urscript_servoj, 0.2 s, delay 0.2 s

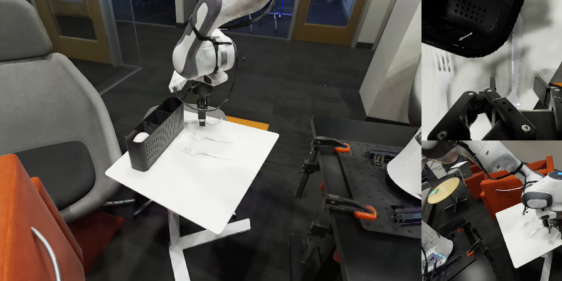R joints -4 57 -25 -98 37 146 120, 566 -297 16, 0 1 -100, 15 -99 -1, 56. Camera 403 480 532, 13 -78 -61, -98 -18 2
servoj([-0.0613, 0.9923, -0.4360, -1.7092, 0.6437, 2.5525, 2.0984])
rq_move(92)

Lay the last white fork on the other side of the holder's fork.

rq_move(254)
